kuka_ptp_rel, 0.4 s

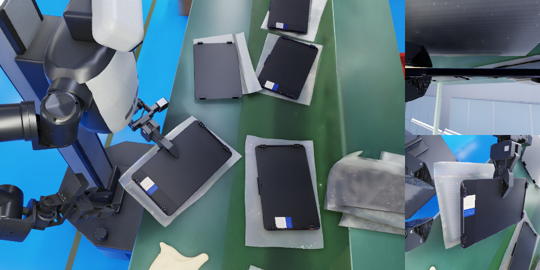R joints 105 -26 -33 -137 -9 -18 28, 54 -266 135, 48 51 -71, 72 -69 -1, 46. L joints 37 24 -44 -112 82 -16 -11, 217 -50 78, 79 -57 -22, 18 -13 98, 8. Camera 404 -660 1242, -7 52 -85, 99 14 0

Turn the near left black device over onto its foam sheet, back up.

R: PTP_REL {A1 0.23, A2 0.30, A3 -0.33, A4 -1.31, A5 -0.39, A6 1.88, A7 -0.46}
L: PTP_REL {A1 -1.09, A2 1.46, A3 1.25, A4 -1.25, A5 1.48, A6 1.07, A7 -1.16}
L: GRIP(0.0)
